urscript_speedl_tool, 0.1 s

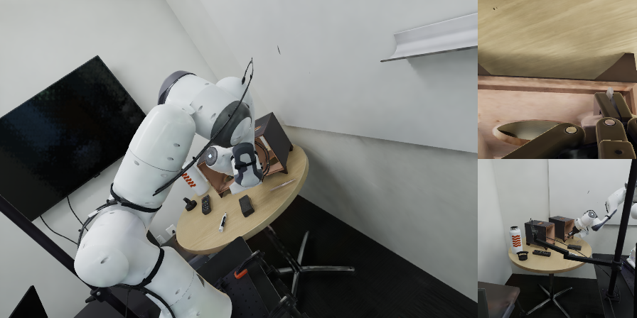R -224 513 1090, 17 74 65, -97 0 25, 4. Camera 579, -22 34 92, 84 54 0

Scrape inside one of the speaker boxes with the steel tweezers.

speedl(in_tool([0.000, 0.000, 0.000, 0.00, 0.00, 0.00]), a=5)
rq_move(255)
